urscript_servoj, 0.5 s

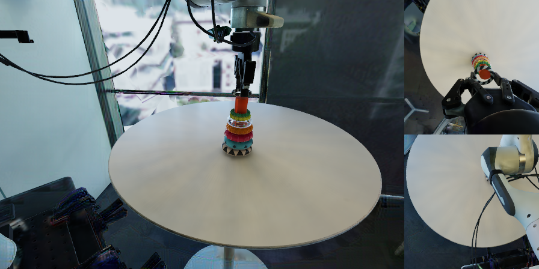R joints 1 26 -4 -91 3 117 32, 677 -22 214, -2 1 -100, 57 82 0, 62. Camera 190 -439 394, 55 70 -46, 78 -63 -2
servoj([0.0218, 0.4604, -0.0709, -1.5892, 0.0442, 2.0374, 0.5617])
rq_move(78)

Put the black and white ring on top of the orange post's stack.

servoj([0.0212, 0.4945, -0.0714, -1.5353, 0.0741, 2.0177, 0.5552])
rq_move(133)
